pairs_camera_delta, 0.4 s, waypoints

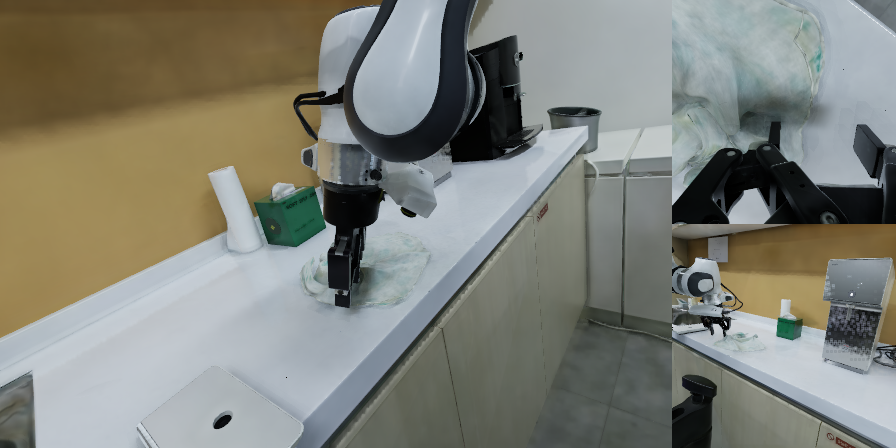R 18 95 487, -2 91 40, -24 39 -89, 55. Camera 281, -26 -91 -32

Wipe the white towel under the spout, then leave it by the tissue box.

position x=+6 y=+13 z=+2 rotation rx=-1.0 ry=+0.8 rz=-1.4 grip=+1
